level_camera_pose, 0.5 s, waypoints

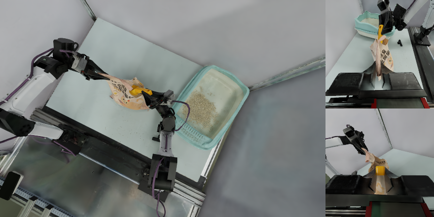R -80 679 164, -58 -25 78, 65 43 62, 21. L -267 653 231, 95 18 -26, -26 -1 -96, 11. Camera 907, 1 99 11, 100 -1 0
R480670291442475578565543562021 L433663308595518474474499404011

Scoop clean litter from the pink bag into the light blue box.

R483666290429473565556534576000 L433664308595518474474500403000
